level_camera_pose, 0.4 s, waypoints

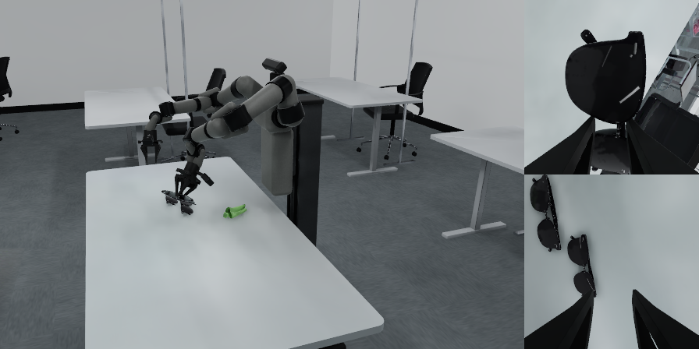R -490 642 1940, 2 96 -26, -99 -1 -12, 35. L -320 691 1656, -36 73 -58, -32 -68 -66, 28. Base. Camera 840, 0 34 94, 100 0 0
R378661735502596474401499488035 L420673664464573442468432434028 B500500500

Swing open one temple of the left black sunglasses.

R378661735502596474401499489035 L416672667446559440462419455023
